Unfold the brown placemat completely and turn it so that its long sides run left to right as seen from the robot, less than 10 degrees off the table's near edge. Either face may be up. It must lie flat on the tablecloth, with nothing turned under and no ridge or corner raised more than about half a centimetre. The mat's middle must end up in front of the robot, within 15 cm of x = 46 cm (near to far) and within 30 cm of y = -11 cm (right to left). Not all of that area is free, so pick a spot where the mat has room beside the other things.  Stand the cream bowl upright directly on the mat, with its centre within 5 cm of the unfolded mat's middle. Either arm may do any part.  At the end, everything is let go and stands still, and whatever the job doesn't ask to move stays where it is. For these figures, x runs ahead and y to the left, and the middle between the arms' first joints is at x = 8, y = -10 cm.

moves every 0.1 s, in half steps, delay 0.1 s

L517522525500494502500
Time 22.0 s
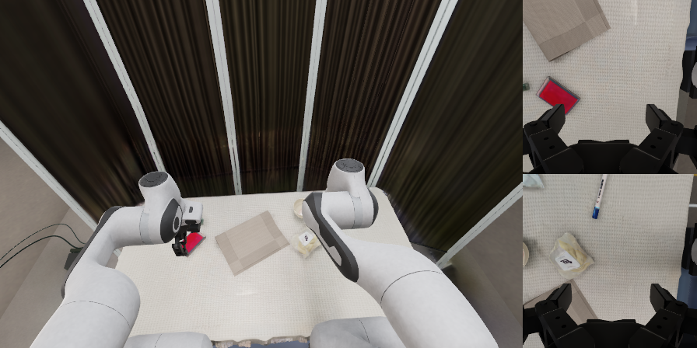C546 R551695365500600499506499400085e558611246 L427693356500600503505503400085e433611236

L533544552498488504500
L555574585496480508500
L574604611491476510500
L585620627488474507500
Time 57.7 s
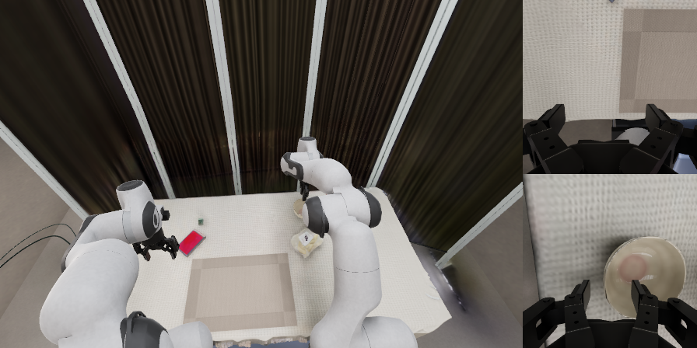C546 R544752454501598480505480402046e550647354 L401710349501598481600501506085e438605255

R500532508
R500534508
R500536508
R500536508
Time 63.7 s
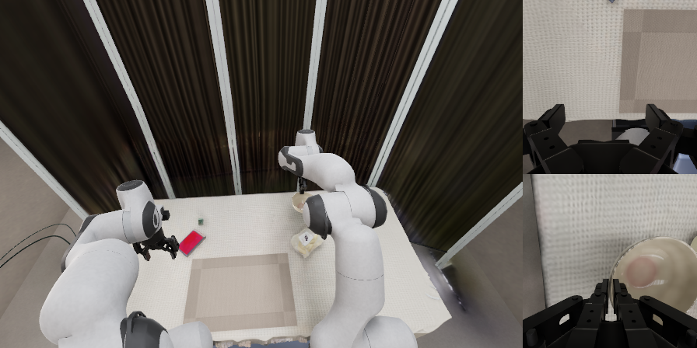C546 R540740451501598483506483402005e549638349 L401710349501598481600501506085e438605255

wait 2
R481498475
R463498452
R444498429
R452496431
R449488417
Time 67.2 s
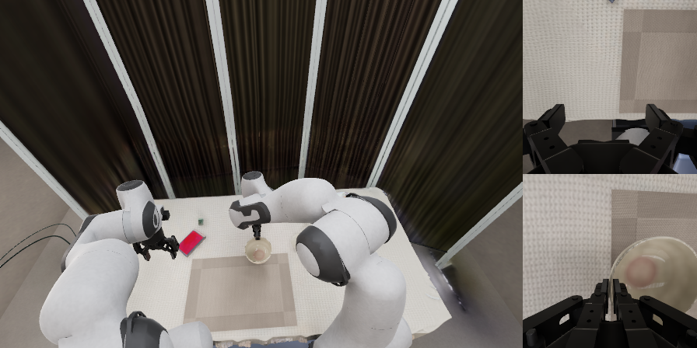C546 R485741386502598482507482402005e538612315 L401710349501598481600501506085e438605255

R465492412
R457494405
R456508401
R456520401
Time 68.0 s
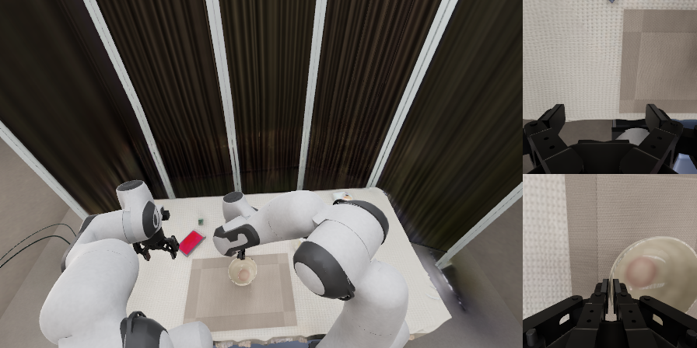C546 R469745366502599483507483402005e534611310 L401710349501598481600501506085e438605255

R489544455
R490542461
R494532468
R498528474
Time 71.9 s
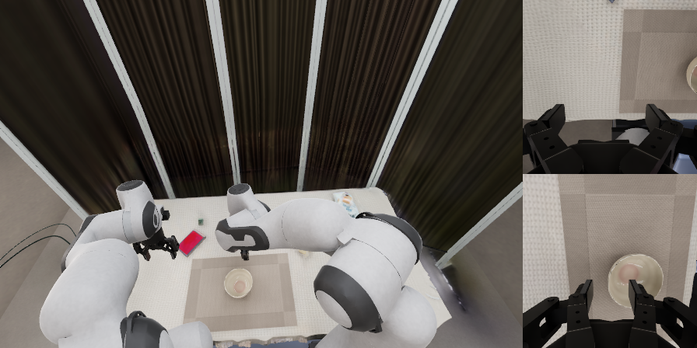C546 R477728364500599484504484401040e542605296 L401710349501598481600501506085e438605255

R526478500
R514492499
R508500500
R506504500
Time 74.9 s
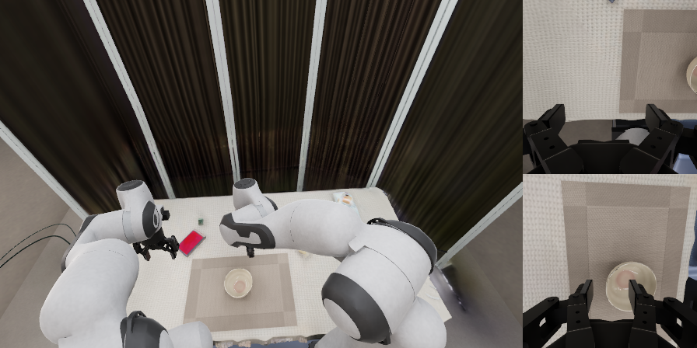C546 R481725364501598483506483402040e545604292 L401710349501598481600501506085e438605255

hold
hold
hold
hold
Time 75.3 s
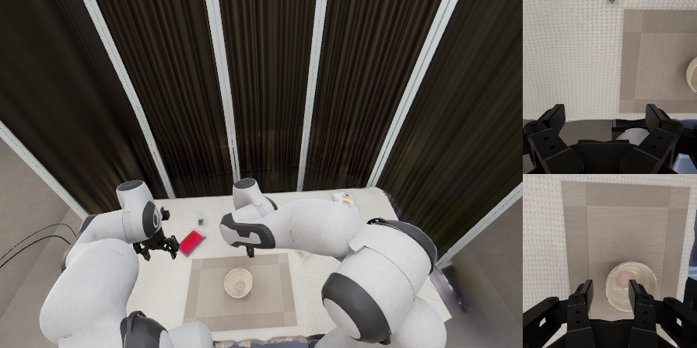C546 R481725364501598483506483402040e545604292 L401710349501598481600501506085e438605255

hold
hold
hold
hold
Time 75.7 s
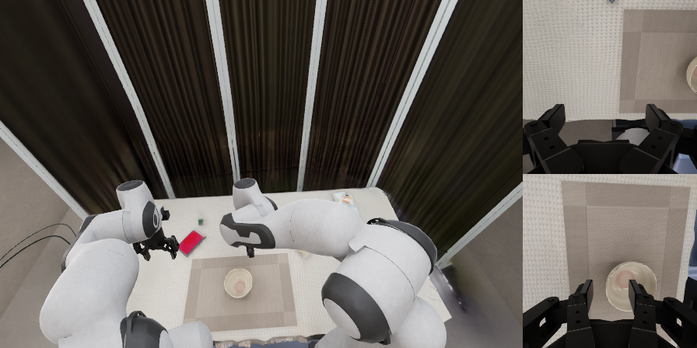C546 R481725364501598483506483402040e545604292 L401710349501598481600501506085e438605255

done
